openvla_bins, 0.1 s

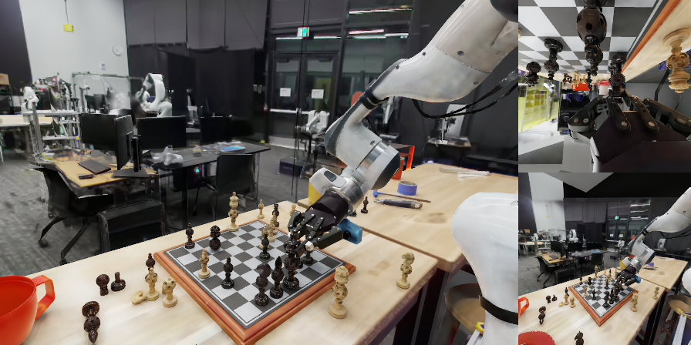R 76 163 608, -69 55 -48, 66 21 -72, 26. Camera 418, 5 -97 -25

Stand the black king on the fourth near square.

128 129 128 128 128 128 0
